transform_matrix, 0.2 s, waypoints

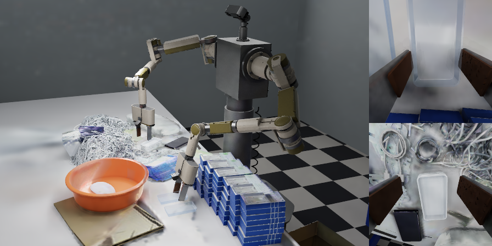R 485 -177 93, 0 0 -100, 49 -87 0, 74. L 471 367 25, 26 0 -97, 0 -100 0, 62. Camera 948 1738 883, -32 -88 -34, -94 34 0
right matrix: 0.873 0.488 0.000 0.485 0.488 -0.873 0.004 -0.177 0.002 -0.004 -1.000 0.093; gripper: 0.074
left matrix: 0.965 -0.002 0.262 0.471 -0.003 -1.000 0.002 0.367 0.262 -0.003 -0.965 0.025; gripper: 0.062

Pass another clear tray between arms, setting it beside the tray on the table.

right matrix: 0.836 0.548 0.000 0.472 0.548 -0.836 0.005 -0.191 0.003 -0.004 -1.000 0.065; gripper: 0.073
left matrix: 0.965 -0.010 0.263 0.471 -0.011 -1.000 0.000 0.366 0.263 -0.003 -0.965 0.022; gripper: 0.060
